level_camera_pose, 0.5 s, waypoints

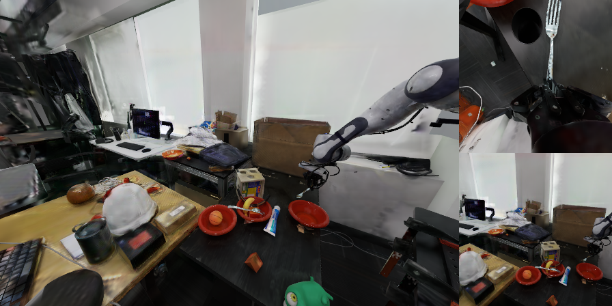R 517 530 766, -6 100 -5, -55 1 84, 16. Camera 565, 0 36 93, 100 -1 0
R629632441494600495445501584016

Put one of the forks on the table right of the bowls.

R629635444492600494448501585031
